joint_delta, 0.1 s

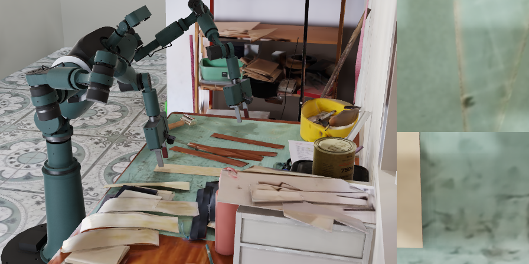R joints 52 62 146 122 72 -61 -87, 344 -252 65, 17 1 -99, 9 -100 1, 62. L joints -75 77 46 -90 -122 46 -40, 534 207 65, 24 -12 -96, -30 -95 5, 54. Camera 905 -1932 891, -23 89 -38, 97 25 0

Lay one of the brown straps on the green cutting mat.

R500500500500500500500498 L566627470700427611519499
